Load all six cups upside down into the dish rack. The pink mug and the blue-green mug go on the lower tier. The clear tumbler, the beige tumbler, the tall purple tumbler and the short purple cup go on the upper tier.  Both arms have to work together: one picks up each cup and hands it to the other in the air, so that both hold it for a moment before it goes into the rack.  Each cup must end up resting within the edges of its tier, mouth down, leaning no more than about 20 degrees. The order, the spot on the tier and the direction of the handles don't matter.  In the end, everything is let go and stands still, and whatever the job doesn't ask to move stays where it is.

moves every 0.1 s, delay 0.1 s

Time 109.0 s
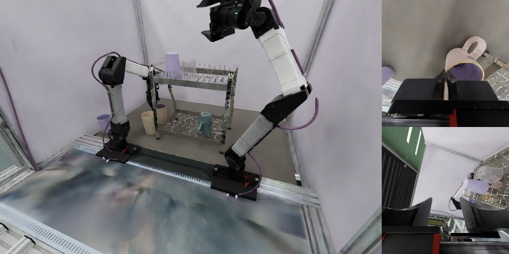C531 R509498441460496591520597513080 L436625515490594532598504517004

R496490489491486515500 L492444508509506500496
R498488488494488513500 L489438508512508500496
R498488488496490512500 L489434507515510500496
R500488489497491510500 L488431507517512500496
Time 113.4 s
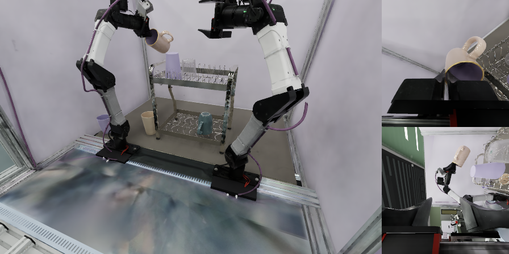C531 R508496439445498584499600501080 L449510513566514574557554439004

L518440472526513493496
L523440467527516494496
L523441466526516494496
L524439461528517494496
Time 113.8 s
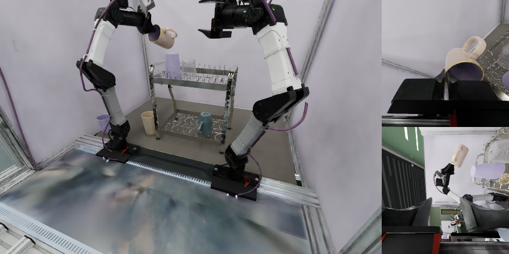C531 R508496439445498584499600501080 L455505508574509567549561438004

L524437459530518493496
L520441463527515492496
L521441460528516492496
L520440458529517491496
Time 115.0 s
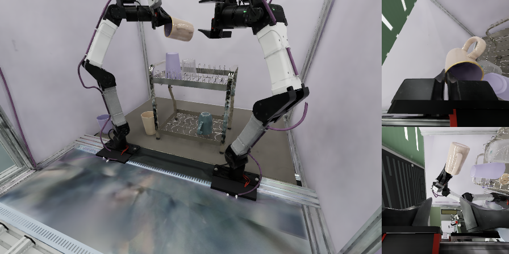C531 R508496439445498584499600501080 L480496482597499526515585449004

L505457468521510488496
L503457470519509487496
L501458472518509487496
L498458478515507486496
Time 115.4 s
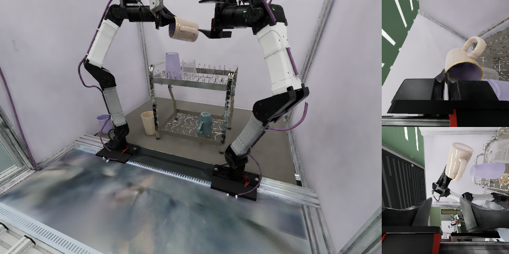C531 R508496439445498584499600501080 L485496475599499515507589456004

L498460481514506486496
L498461481513506486496
L499461479513506486496
L499463480512506487496
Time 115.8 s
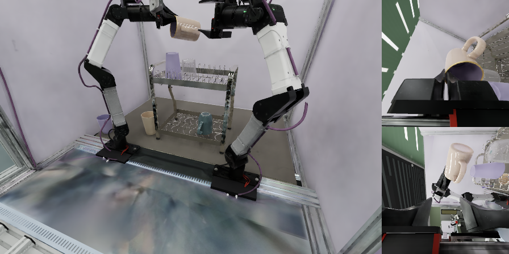C531 R508496439445499584499600501080 L487495472599498511506592460004

L499464481512506487496
L498465484511505487496
L496464486510504487496
L494464487509504487496
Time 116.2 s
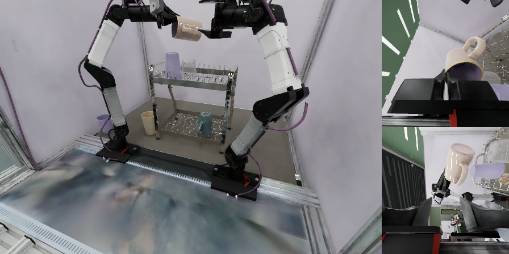C531 R508496439445499584499600501080 L488495469600499507504593463004

L494464488508503487496
L492463488508503486496
L490461487508503486496
L488461488508502485496
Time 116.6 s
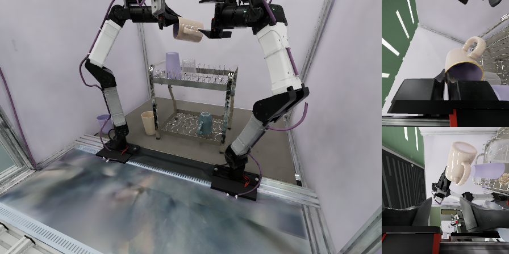C531 R508496439445499584499600501080 L490495469600499506503593464004

L488464490507502486496
L491471493506501489496
L493480496504501492496
L496489499502500496496
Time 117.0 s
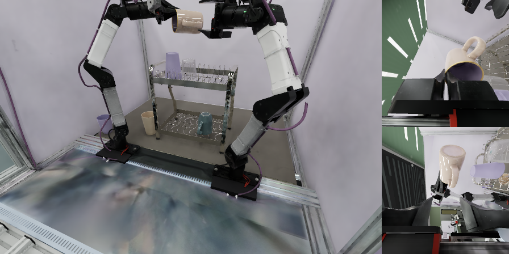C531 R508496439445499584499600501080 L488488467599489504511594469004

L499495500
hold
L500501502
L501503502
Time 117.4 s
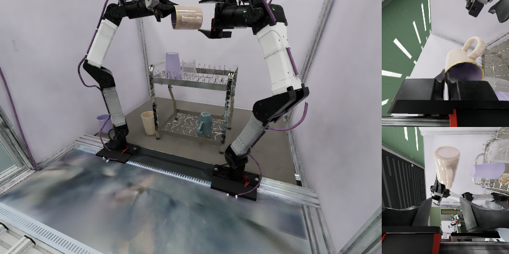C531 R508496439445499584499600501080 L487485466599486503514594470004

L502504502
L502504502
L502503502
L502504501
L502503501
L502504502
L502504502
R493502505502499501500 L502504502
R485505509504499503500 L502504501
R476506517507498505500 L502503501
R473500522510499507500 L502502501
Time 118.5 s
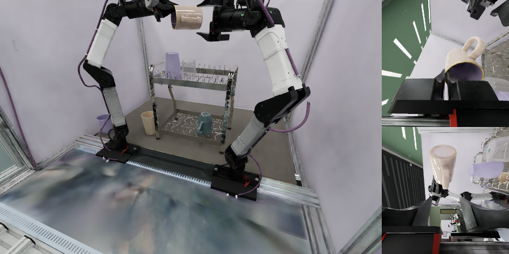C531 R505500440443500582500600499080 L487485466599486503514594470004

R484488520512502508500
R490481521511503508500
R494478520509503507500 L498499499
R494482522507503505500 L498498499
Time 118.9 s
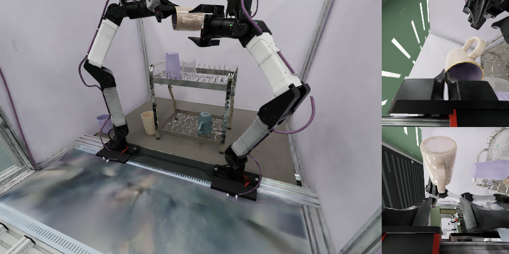C531 R498502445441495581497600503080 L488486466599488503513594470004

R494486520505502504500 L498498499
R496489516504502503500 L498498499
R498488511504501503500 L498498499
R500486508504501503500 L498498499
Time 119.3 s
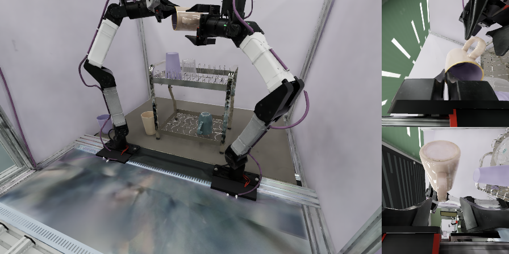C531 R495502452443493582496600505080 L488486466599488503513594470004

R502482506505501504500 L498498499
R501482507505501504500 L498498499
R499483508505500503500 L498498499
R500485506505500503500 L498498499
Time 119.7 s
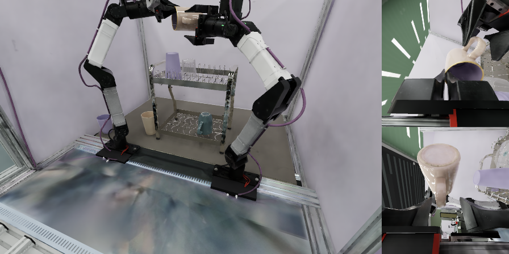C531 R494502454443493582496600505080 L488486466599488503513594470004

R502484503505500503500 L498498499
R503484499505500503500 L498498499
R503484498505500503460 L498498499
R503484499505500503460 L498498499
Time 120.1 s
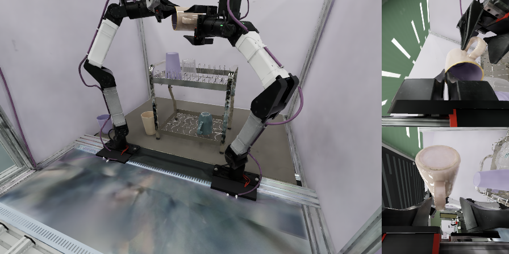C531 R493502456443493582496600505074 L488486466599487503513594470004

R503485499505500503460 L499499499
R503486499504500503460 L499499499
R502491499503500502463
R500496500501500501482
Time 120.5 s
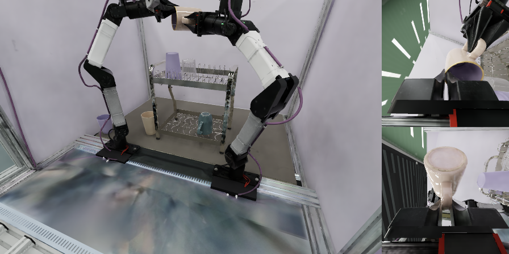C531 R494498456443489582493599509018 L487486466599487503513595470004

R501498500501501500483
R501499500501501500483
R501499500501501500483
L501500501500500500540
L501501501500500500540
L501503501499500501540
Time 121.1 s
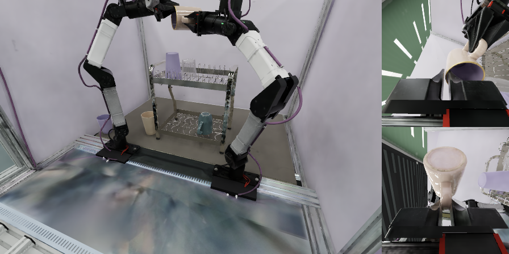C531 R494498456443489581493599508018 L486484466599484503516594472026

R501497499 L507515503497500506514
R502497500 L511518504497501507509
R501497500 L512519505497501507500
R501497499 L512519505497500507500
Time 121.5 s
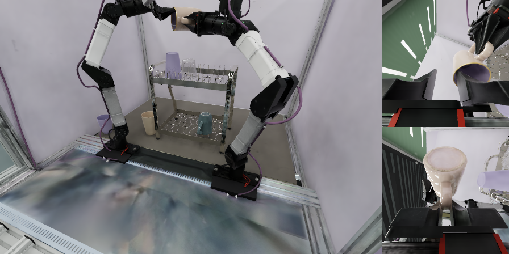C531 R494499456443490581493599508018 L484481465598480503520594473054

R501497499 L512519505496500507500
R501497499 L510517504497500506500
R501497499 L508513504498500505500
R501496499 L504507502499500503500
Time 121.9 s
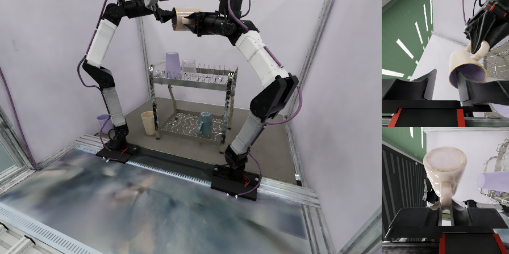C531 R494499456444490582494599508018 L487485466599485503515595471054

R501496498
R501495498 L497496498
R500496498 L494492497
R501496498 L493491497501500497500
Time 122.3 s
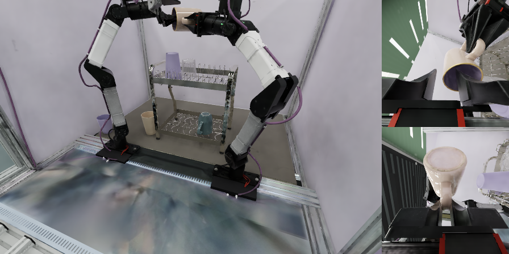C531 R494499456444490582494600508018 L489488467599489503511595469054

R500496498 L494492498501500497500
R501497498 L496494499
R501498498 L497495498
R501499498 L497495498
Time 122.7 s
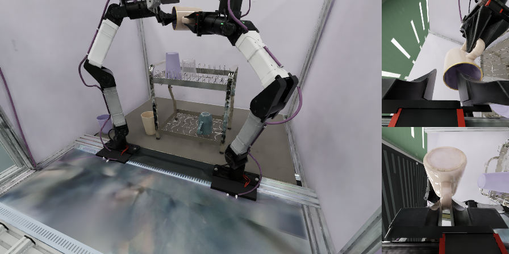C531 R494498456444489582493599509018 L488487466599488503512595470054

L497496499
L498497500
R509501504 L486498495
R519502509 L474498490
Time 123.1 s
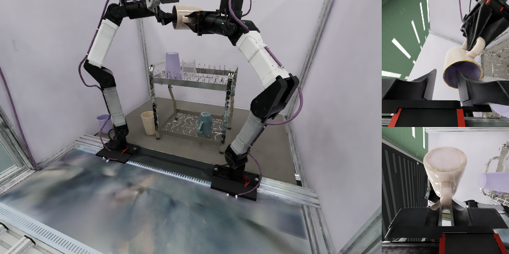C531 R495498455444488582493599510018 L488486466599487503513595470054

R523502504500500498490 L462499485
R521501494501499497490 L457501484
R509501486500496498490 L471507490
R500504471501495494490 L486518499496499506500
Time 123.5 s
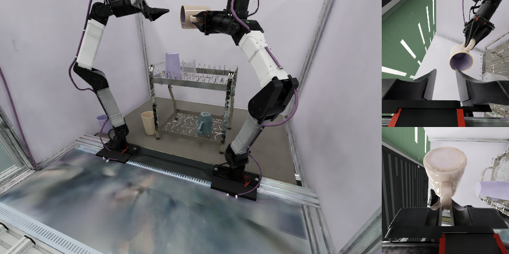C531 R503497458448486584494599512018 L473481460598480503520594473054

R495511464502497491490 L498526506494499509500
R494515468500499489490 L505529511493499510500
R489524469500500487490 L507533518490497511488
R489531477500504485490 L506534521488496511488
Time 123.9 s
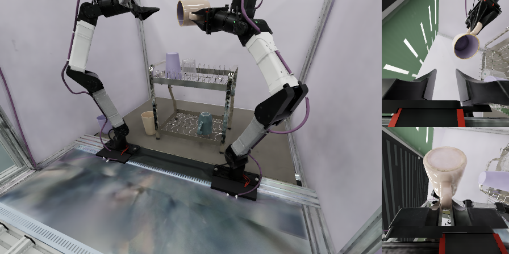C531 R501495445441483579497598519018 L466481459598480505520594473053

R485538482499507483490 L506536523487495511491
R481545485499508480490 L501538524485494511500
R482546491500511479490 L498541525484493510500
R483548495501513478490 L496543526482492510500
